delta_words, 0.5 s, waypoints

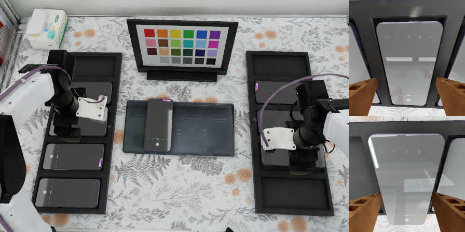R 298 806 268, 1 100 2, 6 -2 100, 75. L -291 822 373, 0 100 4, -2 4 -100, 89. Camera 863, -2 91 42, 100 2 0

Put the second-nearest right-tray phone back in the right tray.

R right 1 down 12 near 1 tipaway 1 ccw 1 tipleft 1 close 13 L right 0 close 1
